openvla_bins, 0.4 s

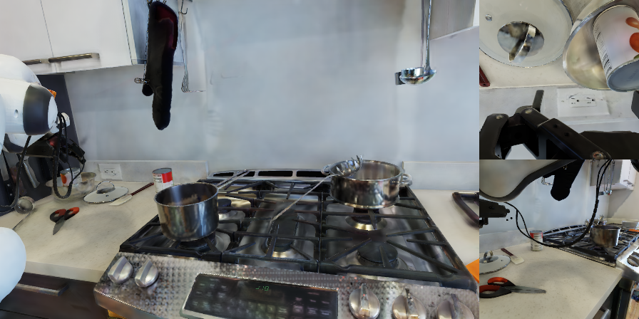R -657 10 1200, 19 64 75, -95 -6 30, 88. Camera 428, -8 -96 -26

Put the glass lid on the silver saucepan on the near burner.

162 145 132 125 190 150 255
